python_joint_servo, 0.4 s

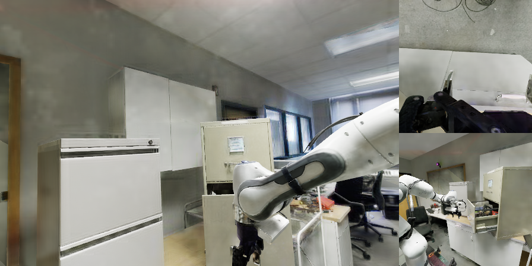R joints 0 -21 0 -141 -1 123 -5, 440 2 230, 5 -1 -100, -10 100 -2, 88. Camera 46 524 628, 75 -66 8, -65 -75 -5
arm.servo_j([-0.001, -0.366, 0.008, -2.458, -0.020, 2.152, -0.082])
arm.gripper.move(0.088)

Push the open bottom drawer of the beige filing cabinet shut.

arm.servo_j([-0.020, -0.395, 0.004, -2.491, -0.015, 2.217, -0.023])
arm.gripper.move(0.044)
